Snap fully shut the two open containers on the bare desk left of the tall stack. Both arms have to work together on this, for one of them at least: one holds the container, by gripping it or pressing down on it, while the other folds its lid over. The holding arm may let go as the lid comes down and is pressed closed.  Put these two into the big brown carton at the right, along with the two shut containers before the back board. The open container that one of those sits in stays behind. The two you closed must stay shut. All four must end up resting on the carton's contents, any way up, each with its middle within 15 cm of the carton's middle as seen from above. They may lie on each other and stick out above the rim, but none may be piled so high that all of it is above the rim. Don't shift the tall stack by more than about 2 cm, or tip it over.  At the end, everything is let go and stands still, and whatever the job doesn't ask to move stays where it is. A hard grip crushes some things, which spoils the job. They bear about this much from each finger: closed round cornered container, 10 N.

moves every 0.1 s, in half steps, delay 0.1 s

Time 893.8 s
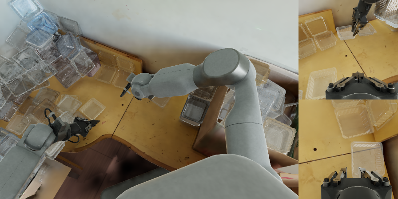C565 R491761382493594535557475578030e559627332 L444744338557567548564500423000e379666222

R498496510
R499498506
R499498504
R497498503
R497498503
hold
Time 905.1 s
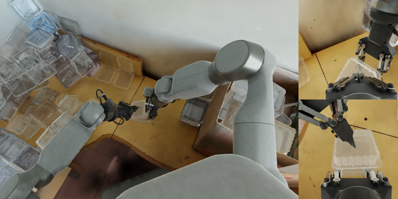C565 R499763356475597503513500599053e566614330 L491751357562567541556500417000e403683251

R555460494497500487500 L518516500
R556456498499500487500 L521518497e506498510
R545456500501500488536 L516520500e504496509
R541458499499500487535e483444484 L514520503
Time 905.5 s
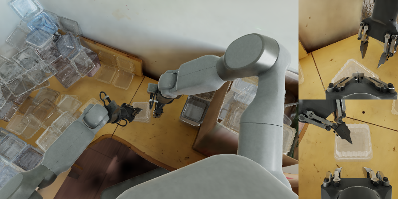C565 R510756354484599501513501599063e568606328 L494755357562567541556500417000e405684252

R521462498500500492525e475448484 L512518503
R507468506503500497508 L508516500
R498476502 L504514499
R498482502e477476493 L502510500
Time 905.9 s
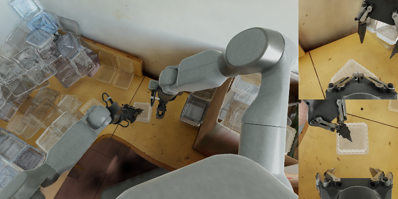C565 R512750354487599502514500599088e566598325 L495758357562567541556500417000e406685253

R491486502e473476492 L502486500
R489488504502498500500 L504464501
R483496504501498504500 L478450507
R478502505501500506500 L449450509
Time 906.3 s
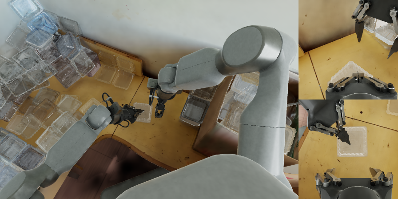C565 R509748354486599502513500599088e563596325 L494754356562567541555500417000e404683252

R476506505501500506500e483504502 L434458510e459462491
R476508505501500506500e481504504 L438468503e462466486
R480510506501498504500 L436478494
R483512504 L432486491
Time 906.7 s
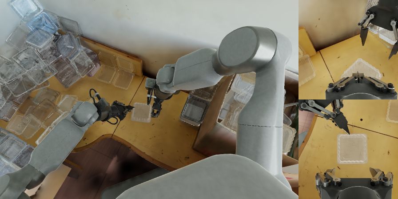C565 R504749355481598502513501599088e561597325 L480748356562567541555500417000e396677249

R479510503501500504500 L432484493
R474508505501500506500 L434484492
R478508505 L439486491
R485506503501500504500 L462488496
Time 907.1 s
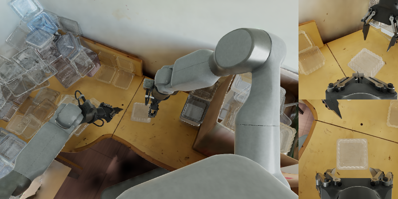C565 R500751356478598502513501599088e560599326 L467747353562567541556500417000e391674244

R485504501 L469488499
R490504500 L470490497
R489504502500500502500 L466492499
R491504504 L473492500
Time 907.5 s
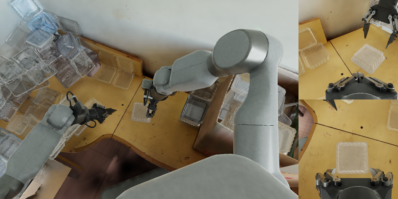C565 R498751357476597503513500599088e560601327 L461746352562567541555500417000e388672241

R491504502 L479490502
R492502500500500502500 L481492502
R494500501 L485494501
R496500501 L487494501
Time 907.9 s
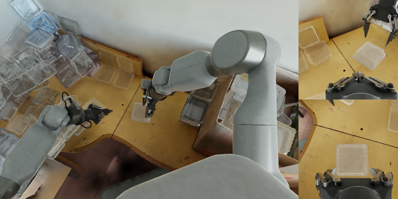C565 R497752357475597503513501599088e559601327 L457745351562567541555500417000e387671239

R495502503502500502500 L487492501
R496502501 L487492503
R498502500 L487492503
L491494504
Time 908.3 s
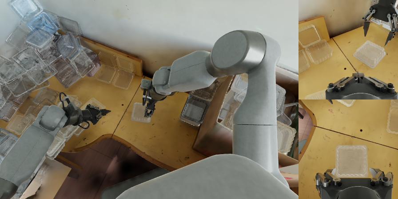C565 R496752357474597503513500599088e559602327 L455745351562567541555500417000e386670239

L495494505
L499494504
L499494504
L499494504
L499496504
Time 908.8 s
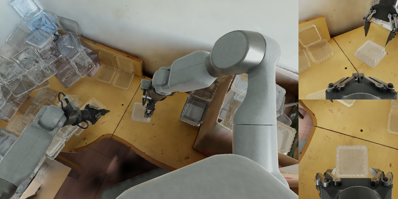C565 R496752357474597503513500599088e559602327 L455744351562567541555500417000e386670239

hold
hold
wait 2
R483522504
R468540507500502502500
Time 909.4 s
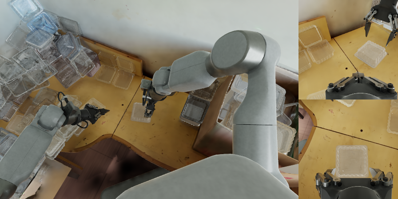C565 R495753358474597503513500599088e558603328 L454744351562567541556500417000e386670239

R473534502
R484524500
R485522503
R489520502
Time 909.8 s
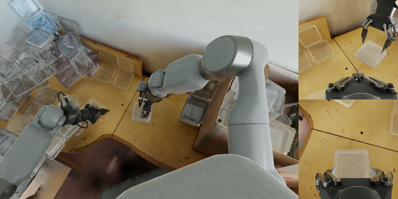C565 R491759358473596503514500599088e555608329 L454744351562567541556500417000e386670239

R494516499
R496508501
R496506499
R498502502500500500495e508508502
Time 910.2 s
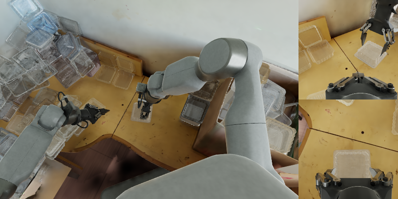C565 R491762358474596503514501599088e554611330 L454744351562567541556500417000e386670239

R498500502500500500495e508508502
R499500504500500500494
R500500502500500498494
R500500500500500500495
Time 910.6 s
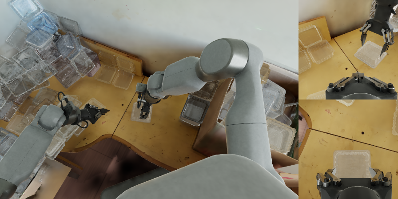C565 R490762358474596503514501599086e555611330 L454744351562567541556500417000e386670239

R500500500500500500495
R500492500500500500507
R502484500
R500466500
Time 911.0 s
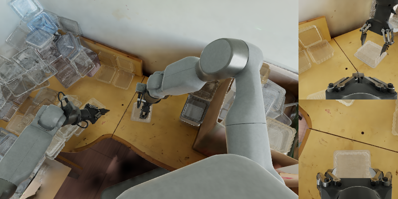C565 R490761358474596503514501599086e555610330 L454744351562567541556500417000e386670239

R500454500
R500466502
R500486502
hold
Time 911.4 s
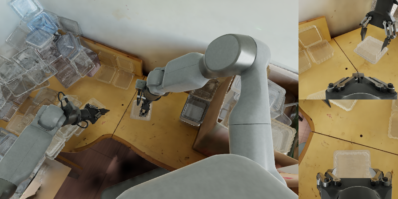C565 R490755358474596503514500599086e557606329 L454744351562567541556500417000e386670239

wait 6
R487492503508510510500
R474486507514520521500
R469484499514524528500
R471482500517526526500
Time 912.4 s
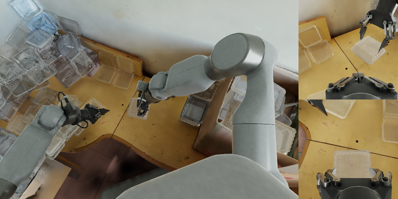C565 R486752361463591516526494596086e563607329 L454744351562567541556500417000e386670239

R475480494515526526500
R473478494515524526500
R476474499515526524500
R476472499515526524500
